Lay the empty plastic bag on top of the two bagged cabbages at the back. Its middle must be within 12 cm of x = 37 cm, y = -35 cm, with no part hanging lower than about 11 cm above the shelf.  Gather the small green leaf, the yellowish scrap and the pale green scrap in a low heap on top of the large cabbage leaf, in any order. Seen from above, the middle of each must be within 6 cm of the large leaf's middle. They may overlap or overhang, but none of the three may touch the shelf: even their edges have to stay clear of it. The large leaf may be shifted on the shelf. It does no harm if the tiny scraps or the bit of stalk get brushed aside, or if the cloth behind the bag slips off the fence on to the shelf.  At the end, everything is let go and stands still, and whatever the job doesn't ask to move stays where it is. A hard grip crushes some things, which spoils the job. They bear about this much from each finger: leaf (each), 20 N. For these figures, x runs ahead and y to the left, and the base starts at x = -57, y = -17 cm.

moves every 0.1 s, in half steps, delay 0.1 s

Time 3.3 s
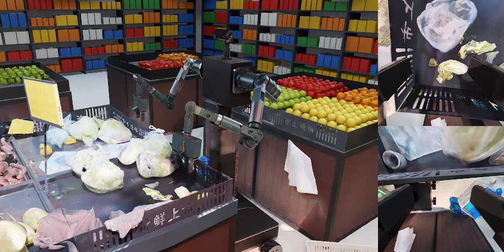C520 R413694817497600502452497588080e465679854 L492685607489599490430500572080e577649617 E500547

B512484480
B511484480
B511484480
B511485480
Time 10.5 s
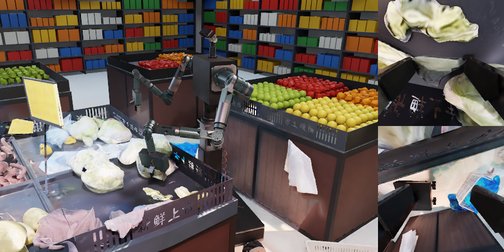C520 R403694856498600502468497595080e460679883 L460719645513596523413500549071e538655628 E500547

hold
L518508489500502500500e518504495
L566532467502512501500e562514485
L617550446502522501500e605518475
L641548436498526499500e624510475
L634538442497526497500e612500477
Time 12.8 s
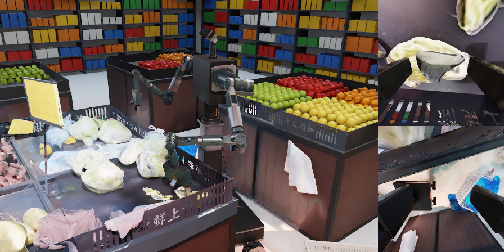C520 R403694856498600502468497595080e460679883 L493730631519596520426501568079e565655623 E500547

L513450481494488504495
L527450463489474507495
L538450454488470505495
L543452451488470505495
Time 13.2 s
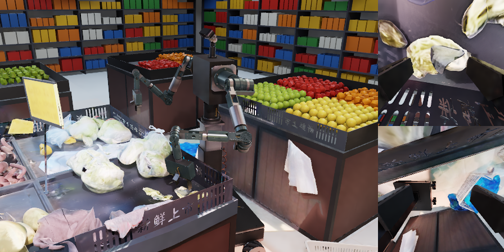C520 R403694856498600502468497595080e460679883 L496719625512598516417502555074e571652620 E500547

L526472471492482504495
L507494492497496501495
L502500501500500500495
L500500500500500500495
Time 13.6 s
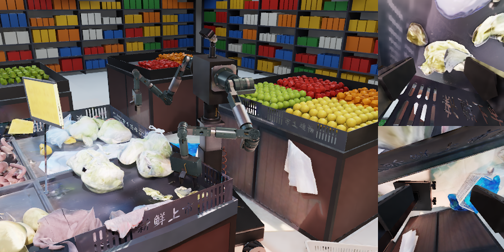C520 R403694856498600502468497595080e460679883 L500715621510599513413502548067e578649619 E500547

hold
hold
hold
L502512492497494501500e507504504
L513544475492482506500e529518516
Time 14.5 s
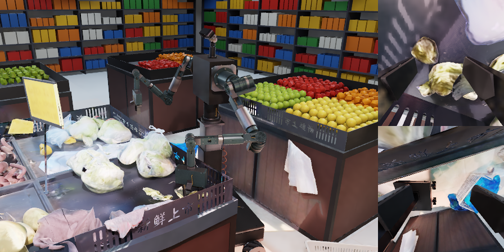C520 R403694856498600502468497595080e460679883 L507732608500600501403500525065e589655625 E500547

L523518487496492501500e522504511
L507504498
hold
hold
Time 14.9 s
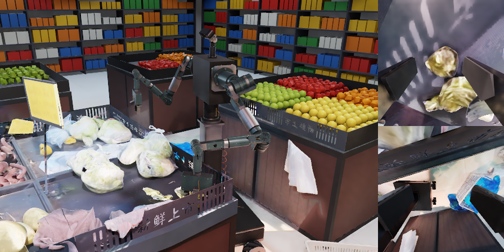C520 R403694856498600502468497595080e460679883 L511735606500600499402500521065e593657629 E500547

hold
L498508499e498510508
L496522501e491530520
L495522503502502501500e490532524
L497510503e496516511
hold
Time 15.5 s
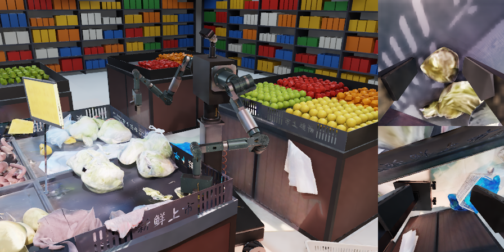C520 R403694856498600502468497595080e460679883 L510738607500600500402500522065e592661631 E500547

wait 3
L500502500
L500506500
L500508500
L500506500500500500495
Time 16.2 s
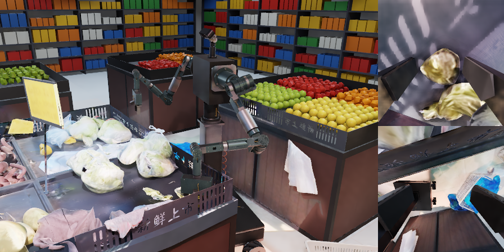C520 R403694856498600502468497595080e460679883 L510739606500600500402500522065e592661632 E500547

L500504500500500500495
L498502499500500500495
L499500502500502500495
L501496503500502500495
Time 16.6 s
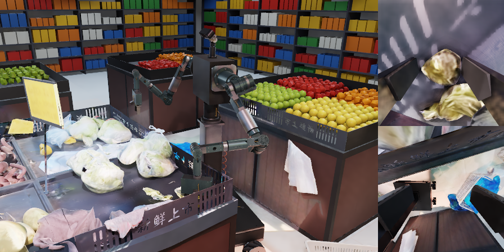C520 R403694856497600502468497595080e460679883 L511739606500600499402500521059e592661632 E500547

L501494504500502500495
L500500500500500500495
L500500500500500500495
L499498502500500500495
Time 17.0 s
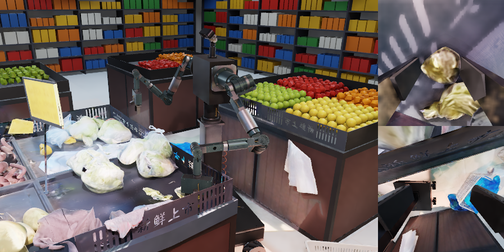C520 R403694856498600502468497595080e460679883 L511739606500600499402500522052e592661632 E500547

L500500500500500500495
L500500500500500500495
hold
hold
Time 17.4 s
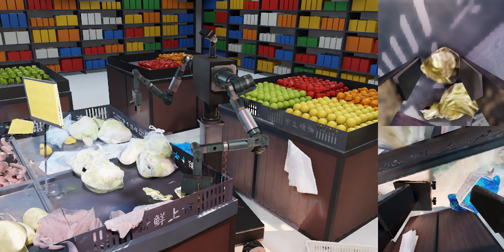C520 R403694856498600502468497595080e460679883 L511739606500600499402500522050e593661632 E500547

L500500500500500500507
L499496497
L497494495
L498492493
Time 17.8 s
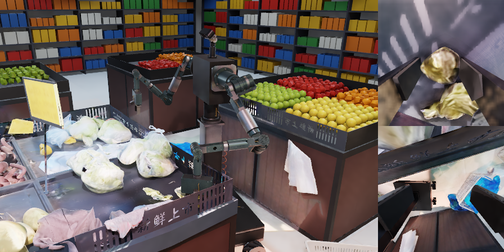C520 R403694856498600502468497595080e460679883 L511738606500600500402500522050e593661632 E500547

L498492493
L497476497
L498458499
L496452520499516502500
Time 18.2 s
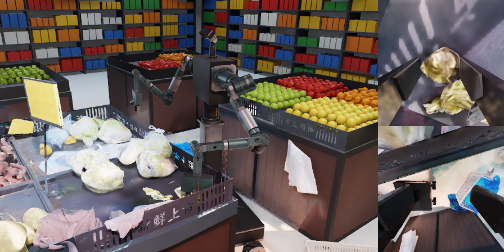C520 R403694856498600502468497595080e460679883 L510732606500600500403500524050e593659630 E500547

L493452542499530502500
L492452556499534502500
L491452560499534504500
L495474534499518502500
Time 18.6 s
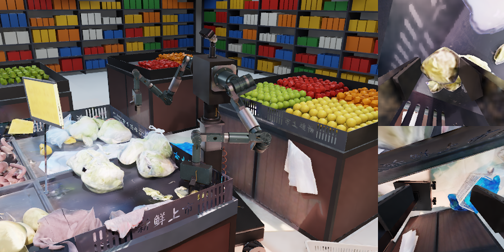C520 R403694856498600502468497595080e460679883 L509722616497600499411498545050e594657629 E500547

L500494506
Le496508505
Le496508505
hold
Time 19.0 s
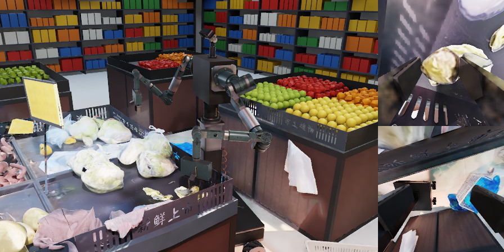C520 R403694856498600502468497595080e460679883 L509722618498600500411499546050e595656629 E500547

hold
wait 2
L496508518503514497500e489500496
L493528554510546489500e469498486
L496538577516566484500e456496481
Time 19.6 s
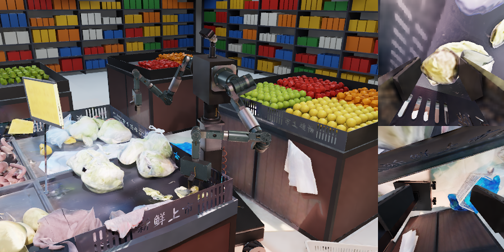C520 R403694856498600502468497595080e460679883 L509725623502600503420500560050e592656628 E500547

L501530561513552487500e465498484
L500512525506522496500e485498493
L498500506
hold
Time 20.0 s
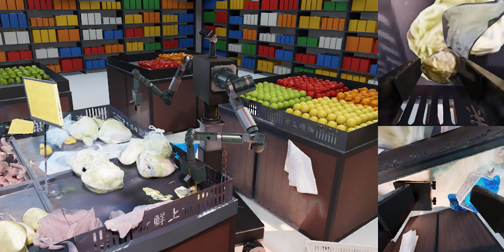C520 R403694856498600502468497595080e460679883 L508728631509599508436500577050e587656626 E500547

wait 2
L500508500
L500514500
L502508501500500500514
L500502500500500500511
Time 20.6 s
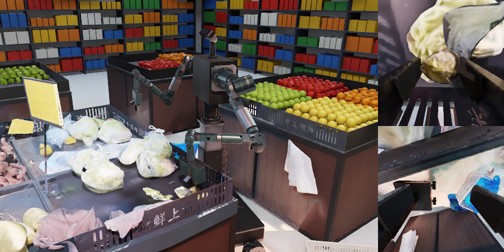C520 R403694856498600502468497595080e460679883 L508729631509599507436500577059e587656626 E500547

hold
hold
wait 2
L500480500
L500460500
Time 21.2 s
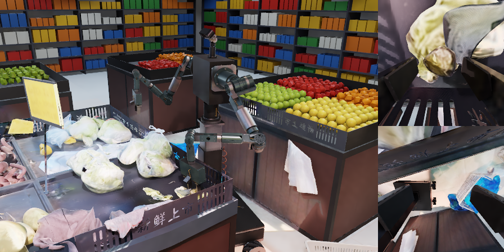C520 R403694856498600502468497595080e460679883 L509727631509599508436500577062e585655625 E500547

L476450503499514502518
L454448506499528504518
L441446506499534504505
L436446509499534504500
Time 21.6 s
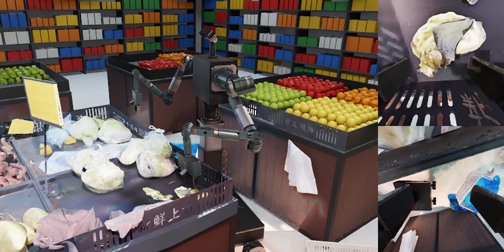C520 R403694856498600502468497595080e460679883 L501718632509599506451499587080e579653622 E500547

L430444509501532504500
L428444508501532504500
L454464504499518504500
L483488501
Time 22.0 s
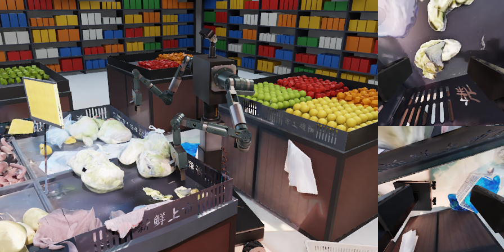C520 R403694856498600502468497595080e460679883 L488707634507600504470499595080e567650619 E500547

hold
hold
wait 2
L496502501500502500500e497500501
L487510502501510503500e491504503
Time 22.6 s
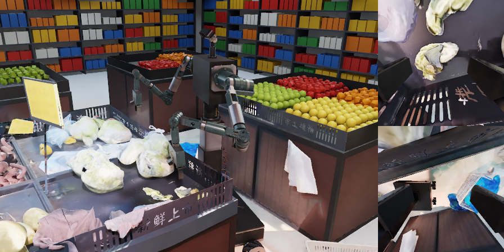C520 R403694856498600502468497595080e460679883 L488708634508600504470499596080e565650619 E500547

L472522503503518503500e483508507
L461532504505526504500e470512509
L450538505504532506500e462514513
L443542509503538505500e455514515
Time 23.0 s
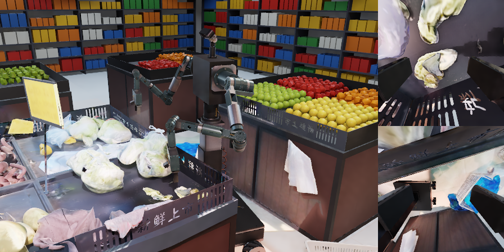C520 R403694856498600502468497595080e460679883 L480715635505600505490495599080e559652621 E500547

L437546513503542505500e448514517
L435546512500544506500e446512518
L432544514500548506500e445510520
L434540514498548506500e443506519
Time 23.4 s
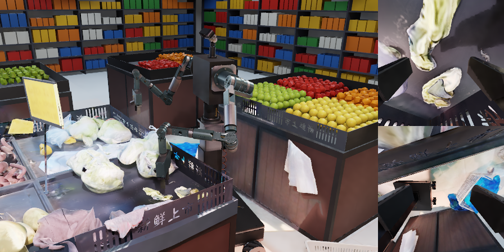C520 R403694856498600502468497595080e460679883 L466725637503600505525495597080e549655624 E500547

L439534514496544505500e447504521
L446528512497540503500e452502518
L455522510497534503500e459500516
L466514508495526503500e471498512
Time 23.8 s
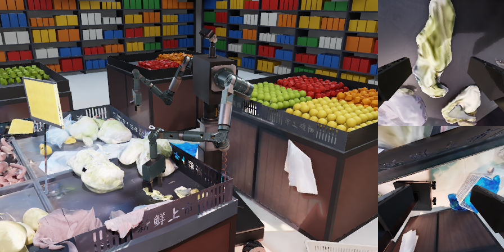C520 R403694856498600502468497595080e460679883 L454732639500600501553499584080e539656628 E500547

L480508504497514501500e483498507
L493502502e495500503
hold
hold
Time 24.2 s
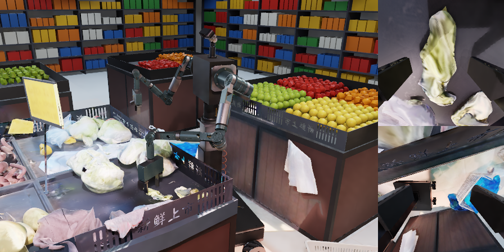C520 R403694856498600502468497595080e460679883 L451733640499600500559500581080e536657631 E500547

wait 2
L498510499500502500500e501510509
L499532497500506500500e505532525
L503536497500506500500e508534528
L504518501e506516515
L501504503
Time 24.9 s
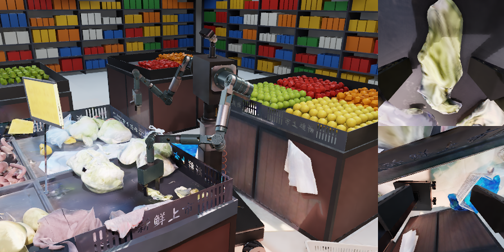C520 R403694856498600502468497595080e460679883 L451738639500600500562501579080e537660633 E500547

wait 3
L500502500
L502506501
L502508501
L501508498500500500495
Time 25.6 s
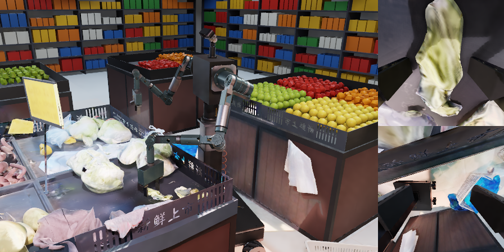C520 R403694856498600502468497595080e460679883 L451739639500600500562500579079e537661634 E500547

L500504500500500500495
L500502500500500500495
L508502502500500500495
L501494503500500500495
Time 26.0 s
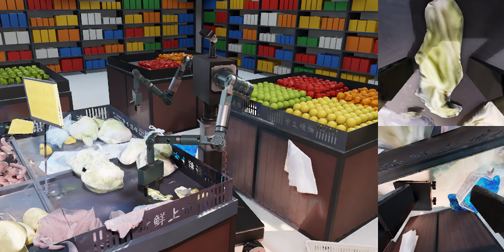C520 R403694856498600502468497595080e460679883 L452739640499600500561501579073e537661634 E500547

L500498500500500500495
L500500500500500500495
L500500500500500500495
L498500499500500500495
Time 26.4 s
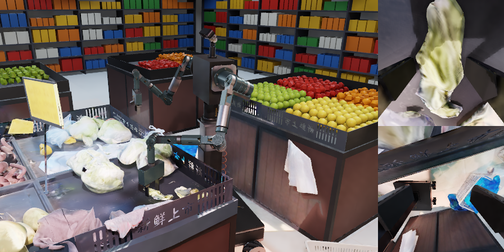C520 R403694856498600502468497595080e460679883 L452739639499600500561500579067e538661634 E500547

L500500500500500500495
L500500500500500500495
L500500500500500500495
L500498500500500500507
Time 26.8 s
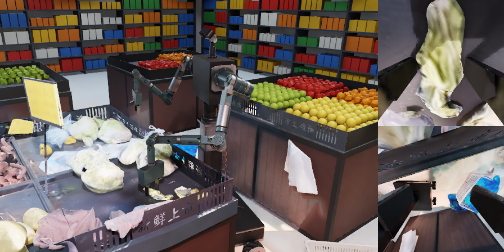C520 R403694856498600502468497595080e460679883 L452739639499600500561500579066e538661634 E500547

hold
L500480500
L500460500
L520454498500494500500
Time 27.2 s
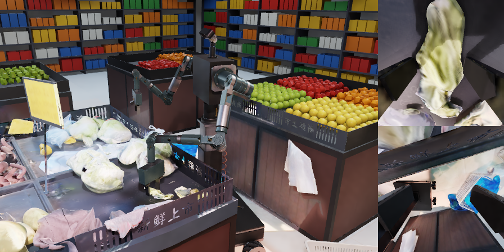C520 R403694856498600502468497595080e460679883 L453735640500600500561500579066e539660632 E500547

L537452495499486502500
L551452493499484502500
L557454493500484500500
L560454490500484500500
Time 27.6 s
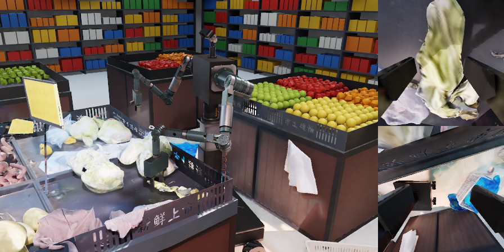C520 R403694856498600502468497595080e460679883 L463723639499600500551501586066e548658627 E500547

L560454490500486500500
L536474493498492499500
L509496497
hold
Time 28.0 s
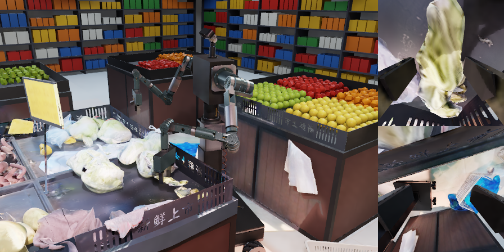C520 R403694856498600502468497595080e460679883 L470718637499600499546501589066e554657624 E500547

hold
hold
L512506496500496500500e513492492
L544522483499484502500e547470471
L578534475498472499500e579442452
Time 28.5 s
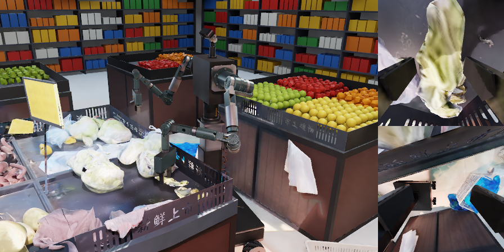C520 R403694856498600502468497595080e460679883 L473720636497600499541502591066e559653622 E500547

L599538480499470497500e584422449
L595530491501474496500e571418456
L567518494499484496500e543438472
L530508497499494497500e516476490
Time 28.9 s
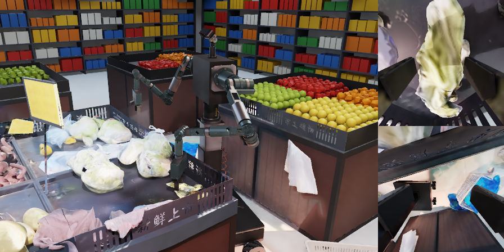C520 R403694856498600502468497595080e460679883 L491727634499600499522501597066e572641614 E500547

L507500498
hold
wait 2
L500506500
L502514501
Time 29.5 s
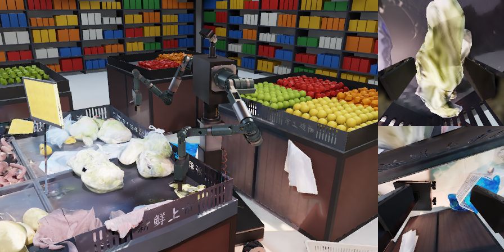C520 R403694856498600502468497595080e460679883 L491728634499600499522501598066e573639613 E500547

L500508500500500500514
L500502500500500500511
hold
hold
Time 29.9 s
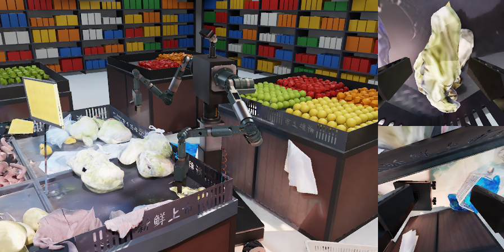C520 R403694856498600502468497595080e460679883 L492728634499600499522501598078e573639613 E500547

hold
hold
L500480500
L500460500
L488450479499486504500
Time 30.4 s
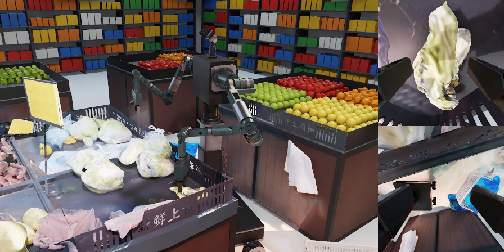C520 R403694856498600502468497595080e460679883 L492725634499600500522501598078e574637613 E500547

L476448456497472510500
L473448447496470511500
L470446444496470511500
L469446441496470511500
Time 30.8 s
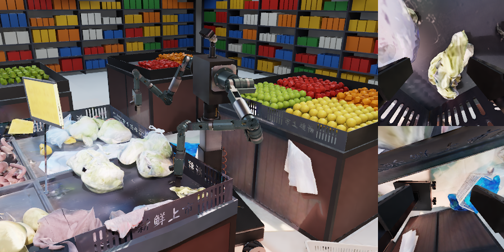C520 R403694856498600502468497595080e460679883 L487714624492600497500503600078e575631611 E500547

L468446437494468511500e502468492
L482470465496482507500e500478494
L496492492
hold
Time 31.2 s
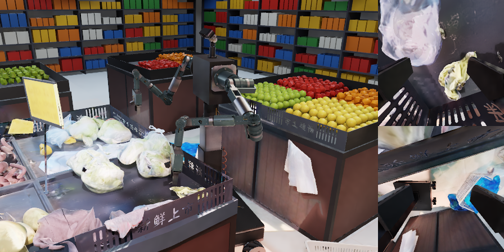C520 R403694856498600502468497595080e460679883 L482706616487599492485506599078e576627609 E500547

hold
hold
L488508486499490504500e499512504
L459526446495466515500e493548515
L438550408492442525500e488584530
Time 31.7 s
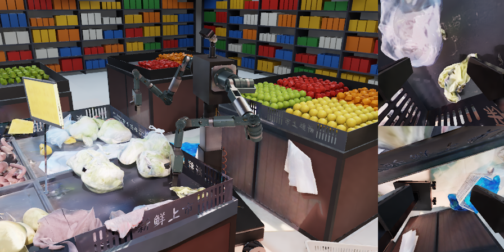C520 R403694856498600502468497595080e460679883 L476710607481597486467507594078e574636613 E500547

L439570392493426527500e483606545
L458582396494424525500e481606553
L479582424498438520500e483590553
L494558460501462511500e488556536
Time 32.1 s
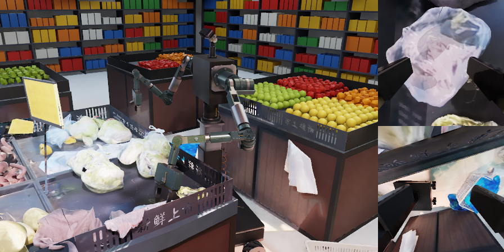C520 R403694856498600502468497595080e460679883 L468725588475593472427501569078e572650619 E500547

L499524489501486503500e495520515
hold
hold
hold
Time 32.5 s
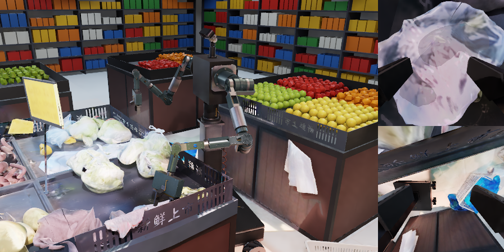C520 R403694856498600502468497595080e460679883 L469728587476593471423500564078e570656623 E500547

hold
L503512497500500500467
L504524495500500500467
L503516497500500500488
L503514497
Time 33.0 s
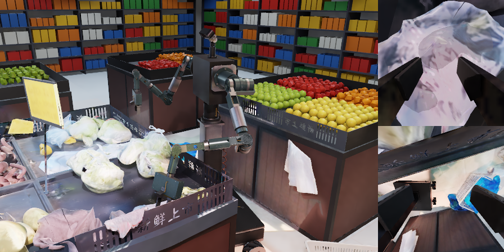C520 R403694856498600502468497595080e460679883 L469731586475592471423500564047e570657623 E500547

L504522493
L503516497
L502504501500500500460
L500500500500500500460
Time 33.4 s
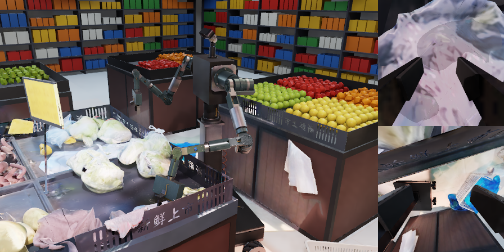C520 R403694856498600502468497595080e460679883 L468733586474592471424499564017e570657624 E500547

L501500498500500500476
L503502499500500500491
L503502499500498500492
L503500499500498500492
